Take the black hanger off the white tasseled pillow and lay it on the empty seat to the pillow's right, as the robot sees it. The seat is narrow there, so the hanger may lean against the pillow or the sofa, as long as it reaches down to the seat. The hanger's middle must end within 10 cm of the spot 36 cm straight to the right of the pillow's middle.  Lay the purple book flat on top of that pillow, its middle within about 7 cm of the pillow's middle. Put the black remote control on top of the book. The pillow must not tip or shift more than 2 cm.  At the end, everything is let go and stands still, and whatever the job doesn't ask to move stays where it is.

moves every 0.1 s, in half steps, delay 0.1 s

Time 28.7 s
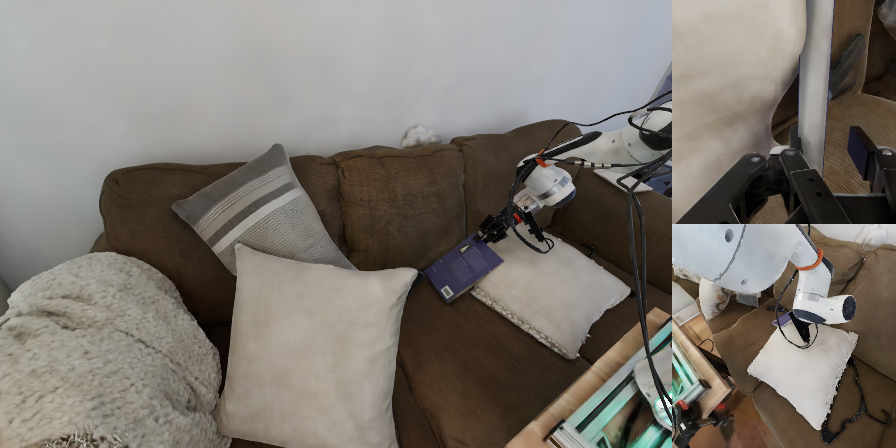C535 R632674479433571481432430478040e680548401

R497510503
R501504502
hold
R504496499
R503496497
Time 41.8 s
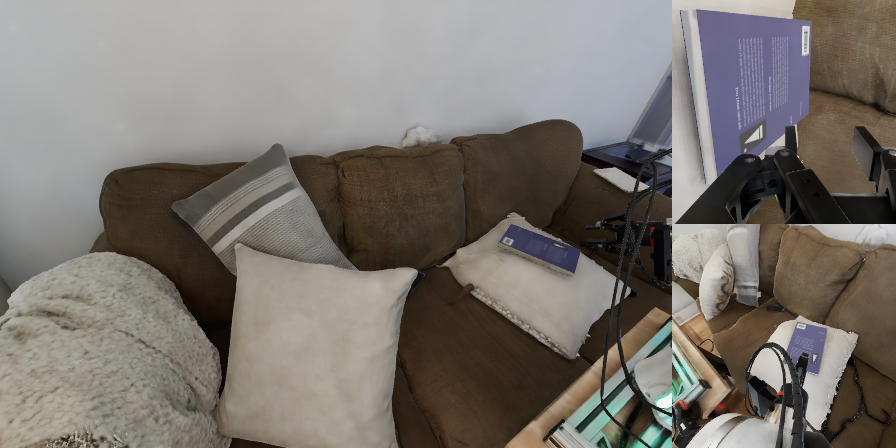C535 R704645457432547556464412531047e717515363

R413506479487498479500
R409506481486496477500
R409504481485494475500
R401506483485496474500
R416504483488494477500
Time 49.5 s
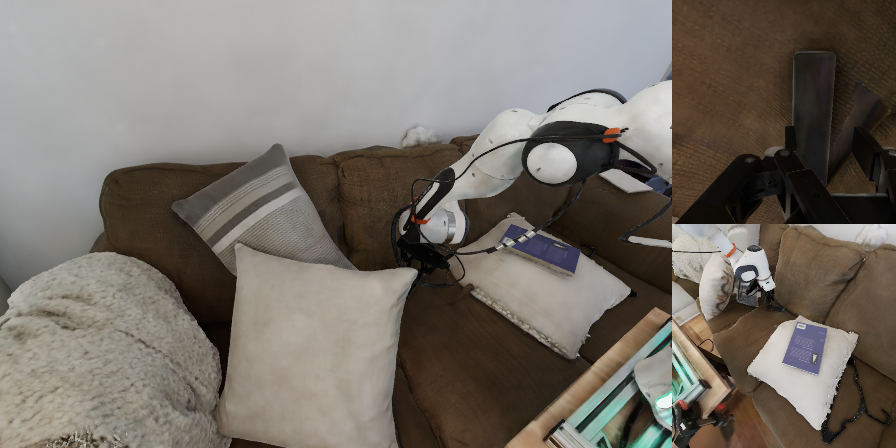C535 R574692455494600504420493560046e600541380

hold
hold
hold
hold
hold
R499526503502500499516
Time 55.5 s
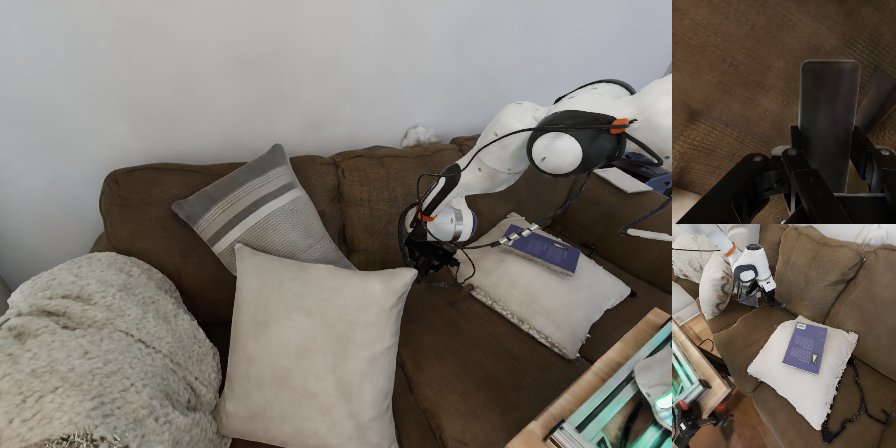C535 R582687455497600505417495556038e602535380

R609360479489470493490
R607390484490468497490
R598414489493466498490
R589434495494466502490
R564454497494472502490
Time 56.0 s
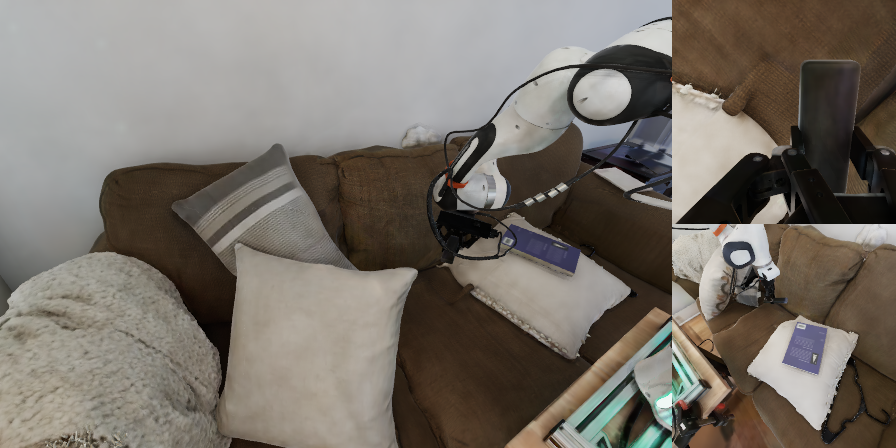C535 R601665455502600502410501543038e609515377

R565462503495472504490
R567464511497470503490
R577464516497468503490
R565468516497472503490
R568468519499472504490
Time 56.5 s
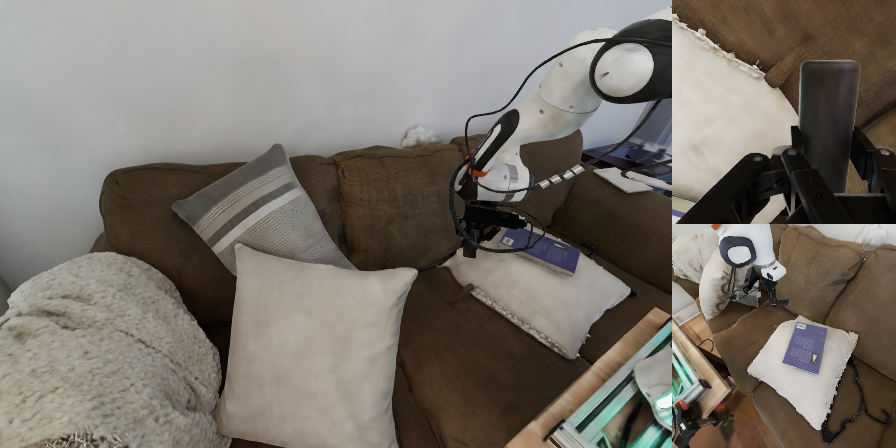C535 R615659456502600500405502530038e617508378

R570470520499470504490
R579470521499468504490
R564474520499472504490
R569476521499472504490
R569478523499470504490
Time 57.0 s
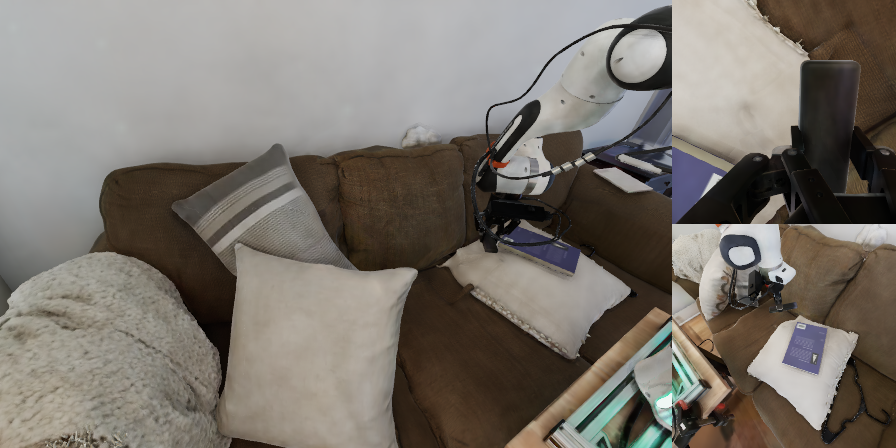C535 R630656458502600500401502517038e625505381

R577478522499468504490
R562480519498472505490
R564482520498474505490
R567484521500474506490
R574486525500472506490e567492517
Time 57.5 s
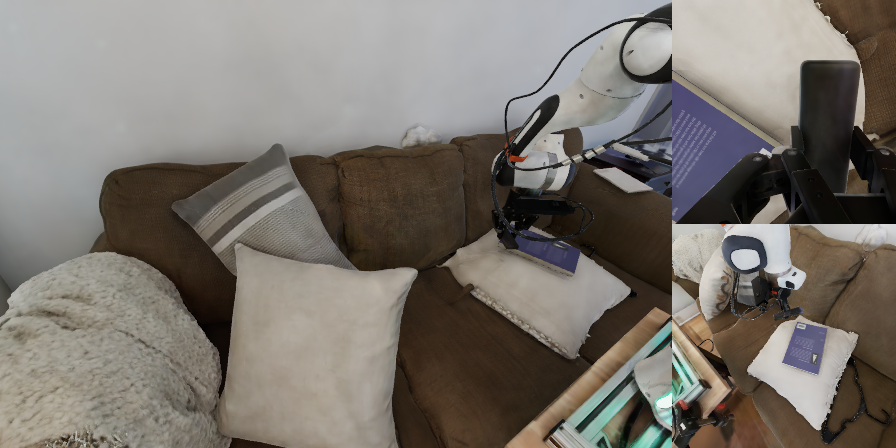C535 R645653461503600500400503504038e632503383

R561488523500476506490
R565490524500474506490
R569492527500472506490
R576494531502470506490
R562494532502476506490
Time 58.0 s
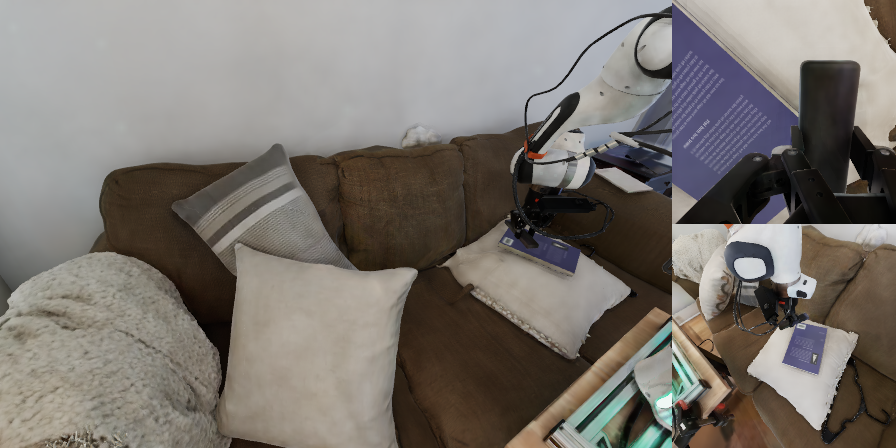C535 R660653462502600499400502492038e641502385

R566498532502474506490
R569502535502472506490
R578506537500470506490
R565508535499474504490
R557528535501478504490
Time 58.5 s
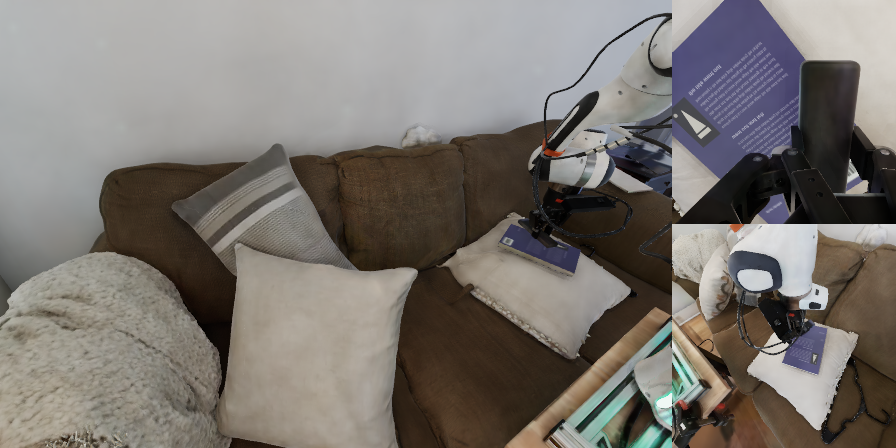C535 R675652463502600499402501480038e649503387

R544546536501480504490
R535558534501482504490
R531558536503484503490
R528552539503486503490
R522538539505488502490
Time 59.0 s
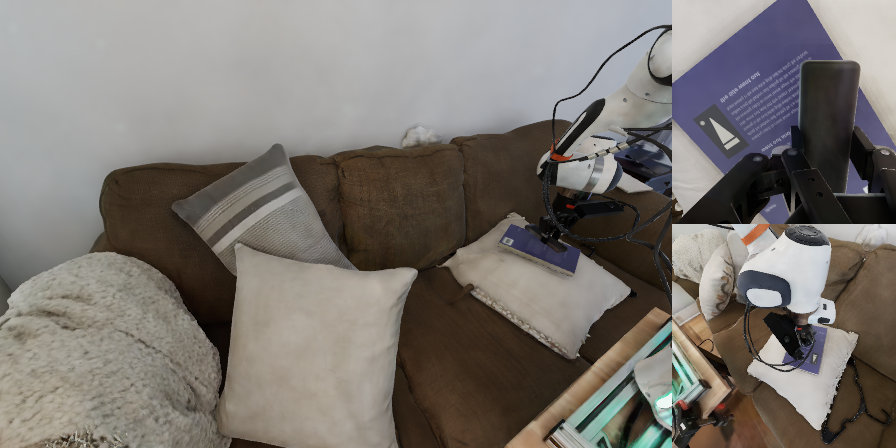C535 R683659463501600497404500473038e654507391

R514534540507490502490
R507530538507492502490
R502530537507492502490
R502532537507492502490
R504532537507492502490
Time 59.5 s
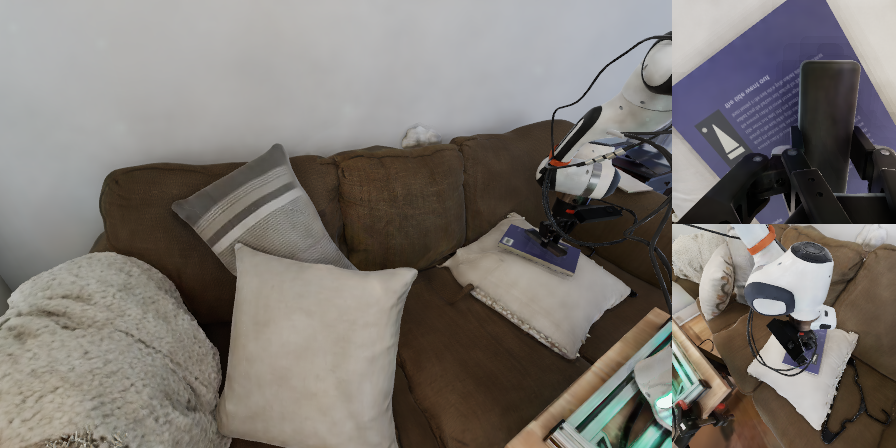C535 R685662463501600497404500472038e656510393

R506534536507494502490
R505528534507494502490
R505522534507494502490
R505516534510494503490
R504514535510494503490
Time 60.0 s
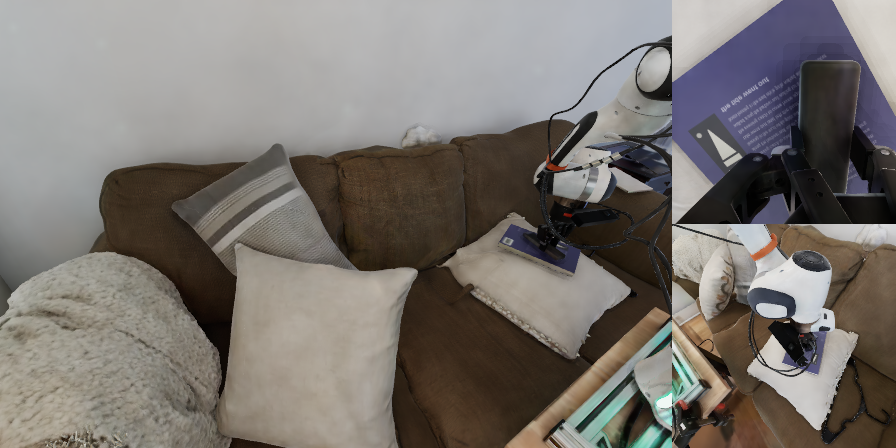C535 R685665463501600496404500471039e656513394

R504512535508494504490
R503512533508494504490
R503510528507496502490
R503510520
R501506510
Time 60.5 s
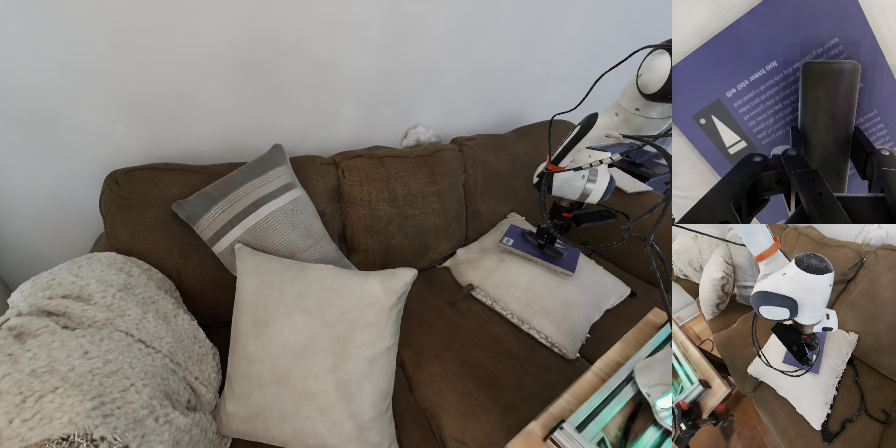C535 R685666467500600500405500469039e658514395

R497502503
hold
R497496499
R497498499
hold
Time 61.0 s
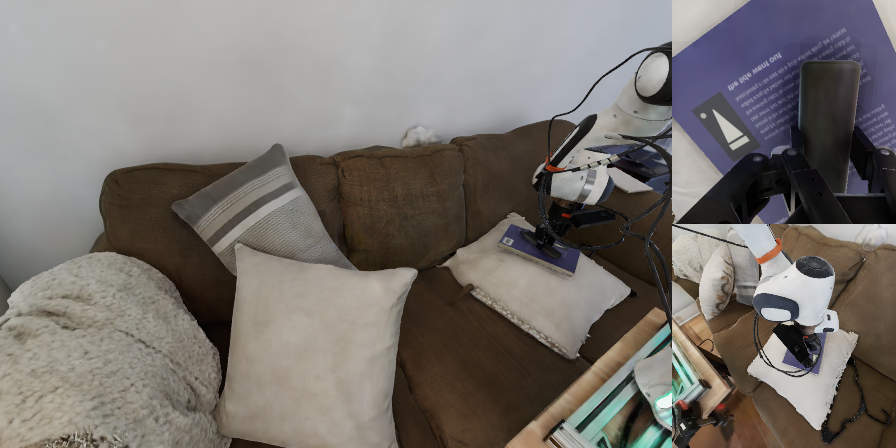C535 R685667468500600500405500469039e658516396

R499498498
R499498498
R499498498
R499498496
R499498496
R499498498498500501528
R499498496498500501528
R499498496498500501528
R499498496498500501520
R499498498498500501511
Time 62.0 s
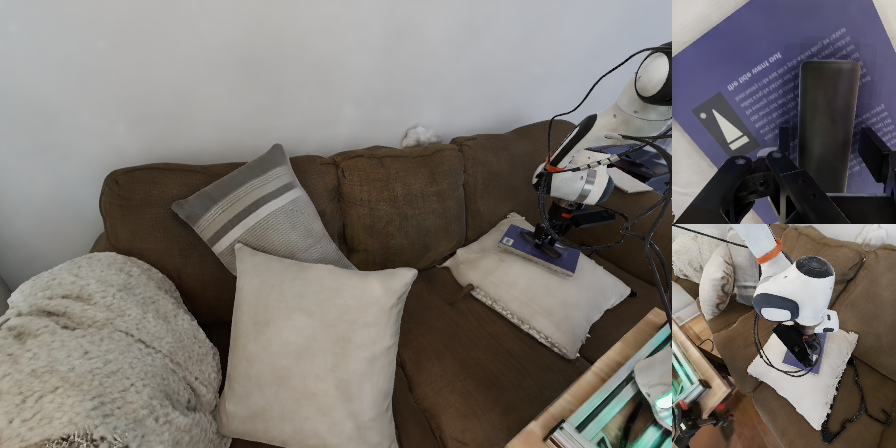C535 R685667468500600500405500469064e658515396

R499498498
R499498498
R501498497
R501498497
R501498497
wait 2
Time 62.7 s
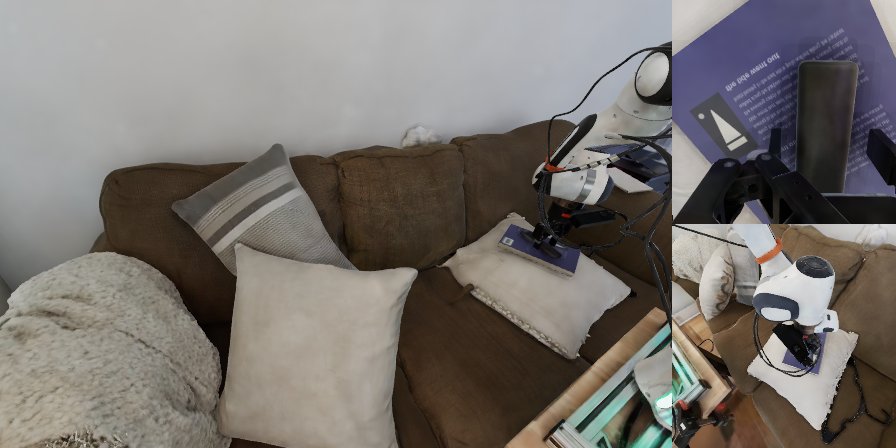C535 R685667468500600500405500469066e658515396

hold
hold
hold
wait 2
R497464499
R495426498
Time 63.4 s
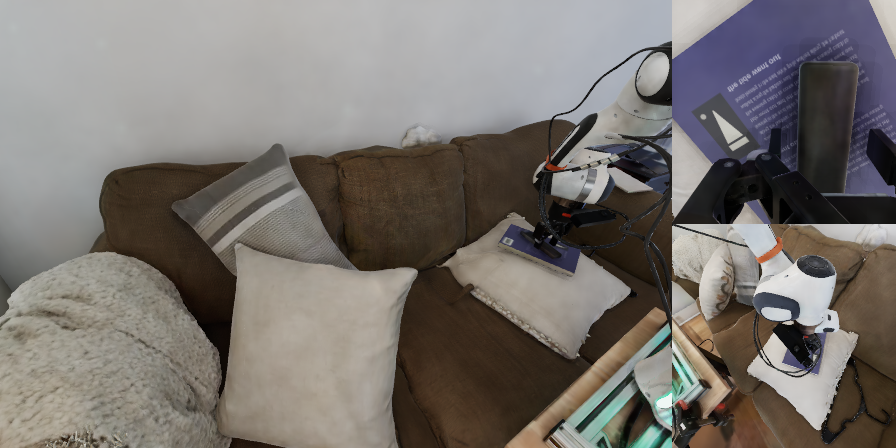C535 R685666468500600499405499469066e657513394

R483394489
R471376476
R455374461
R446380449
R444386441
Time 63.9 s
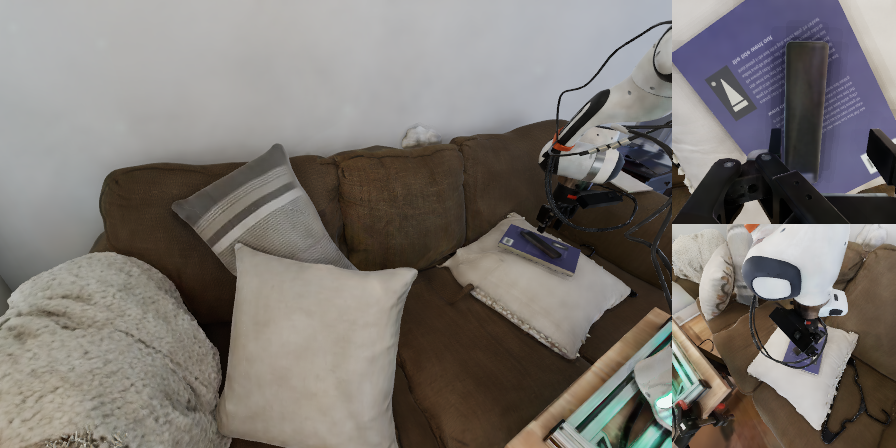C535 R680647468498600500405499468066e654502387

R443390439
R461422448
R480452460
R496480470
R507498478
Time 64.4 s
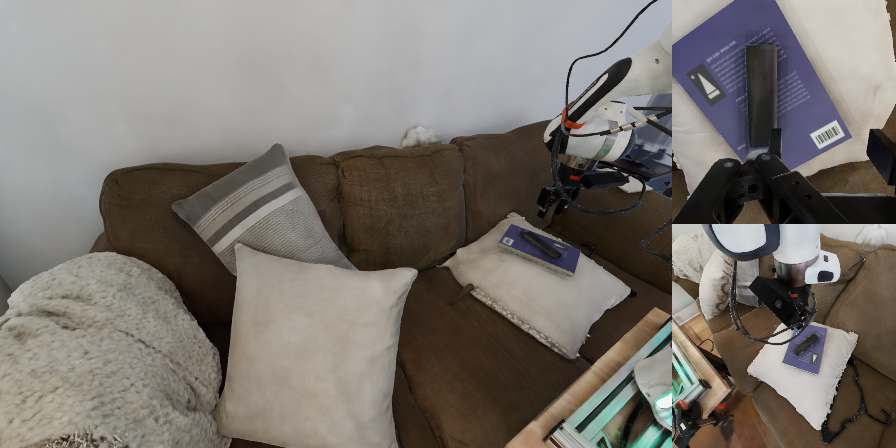C535 R672633463498600500405498468066e651491377

R509504484498502494500
R507504489500502494500
R504500494
hold
R501496504
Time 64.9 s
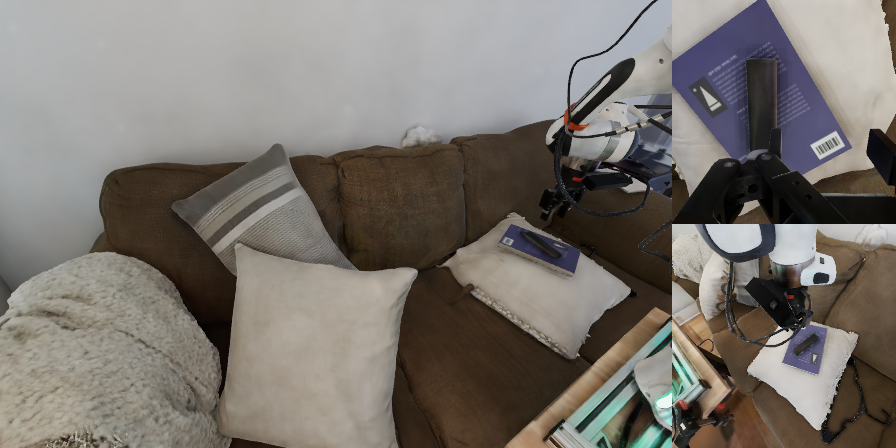C535 R673633460499600498405499469066e651490376

R501498504
hold
hold
hold
hold
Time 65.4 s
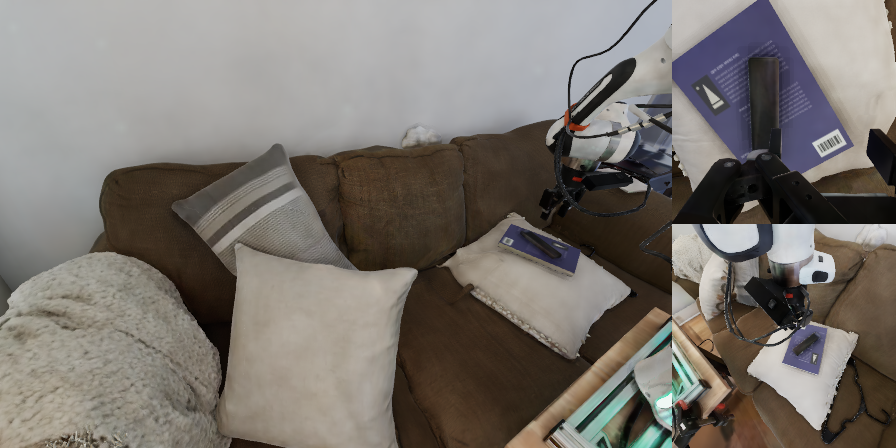C535 R673633461500600500405500469066e651490375

hold
hold
hold
hold
hold
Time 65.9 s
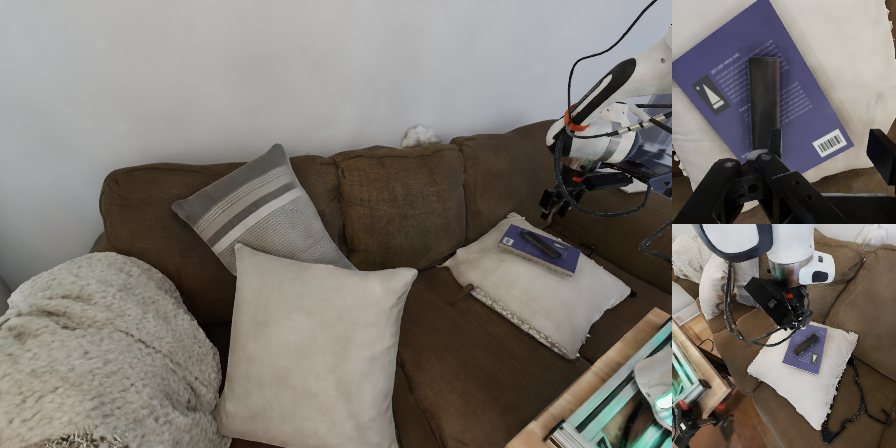C535 R673633461500600500405500469066e651490375

hold
hold
hold
hold
hold
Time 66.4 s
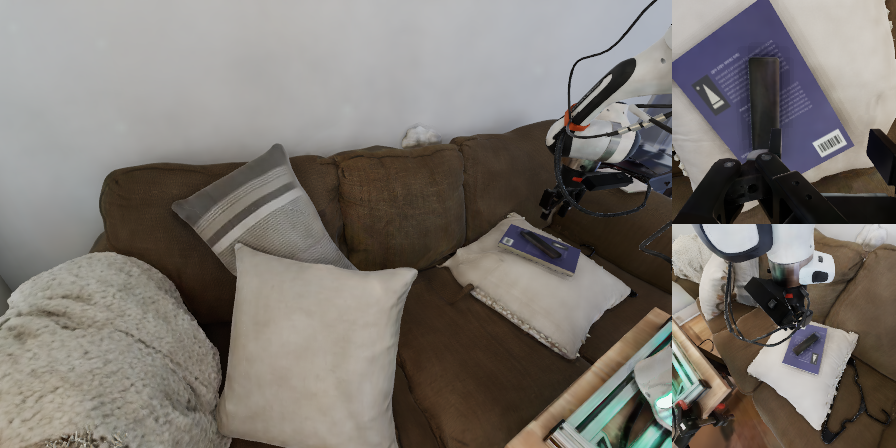C535 R673633461500600500405500469066e651490375

hold
hold
hold
hold
hold
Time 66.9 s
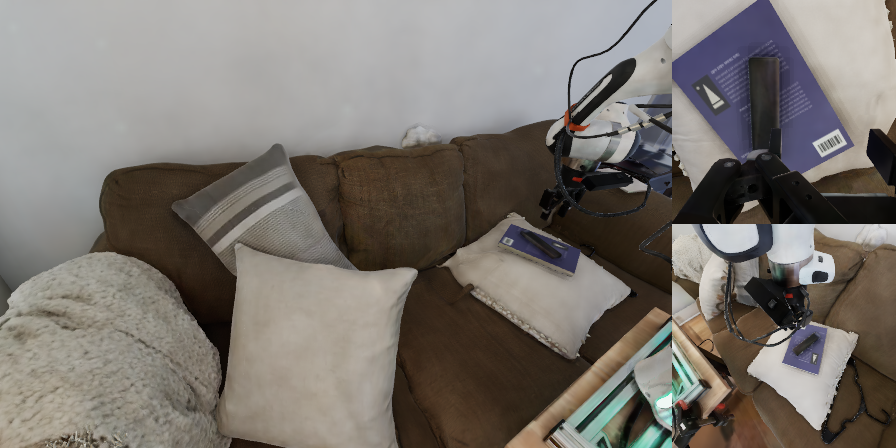C535 R673633461500600500405500469066e651490375

done
